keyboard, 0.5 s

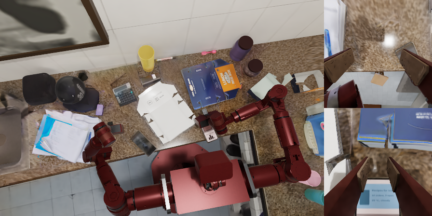R 256 1315 260, -18 86 47, 93 0 36, 26. L -279 1211 128, 1 100 1, 98 -1 17, 74. Camera 1345, 0 98 22, 100 0 0

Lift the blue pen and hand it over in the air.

R> f2 w1 x1
